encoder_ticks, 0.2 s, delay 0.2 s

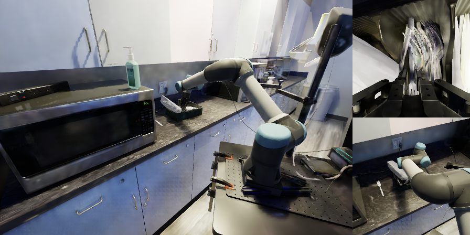R joints -43 -141 -61 -67 -255 6, 595 541 53, -18 19 -96, 64 -72 -26, 14. Camera -595 225 519, 87 27 -41, 30 -95 0
1561,439,1358,1291,-852,2116,14

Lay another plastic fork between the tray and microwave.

1561,439,1359,1292,-852,2122,0
